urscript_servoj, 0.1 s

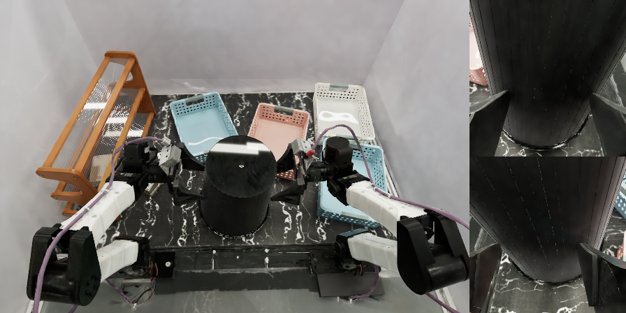R joints 13 63 24 19 -76 -14, 185 -91 174, -1 99 -10, 100 0 -10, 90. L joints -8 61 29 -3 82 31, 187 112 188, 0 -100 -8, -100 0 7, 90. Camera -199 21 864, 57 0 -82, -2 -100 -1
servoj([0.2258, 1.0977, 0.4132, 0.3258, -1.3229, -0.2478]) # right
rq_move(0) # right
servoj([-0.1312, 1.0693, 0.5114, -0.0607, 1.4393, 0.5356]) # left
rq_move(0) # left

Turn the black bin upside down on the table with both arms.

servoj([0.2272, 1.0833, 0.4241, 0.3017, -1.3214, -0.2410]) # right
servoj([-0.1361, 1.0490, 0.5301, -0.0850, 1.4333, 0.5239]) # left
